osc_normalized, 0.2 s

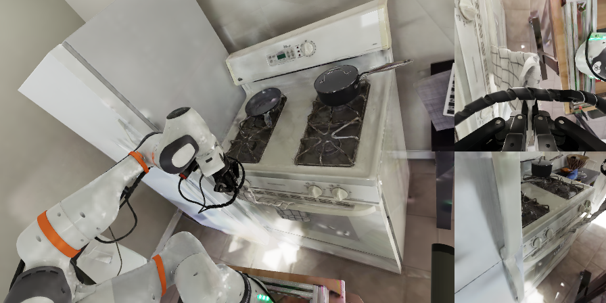R 281 -31 160, -9 4 -100, -98 19 9, 6. Camera -97 -489 735, 58 57 -59, 26 -81 -53

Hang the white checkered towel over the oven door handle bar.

[-0.198, 0.041, -0.284, 0.038, 0.228, 0.000, 1.00]
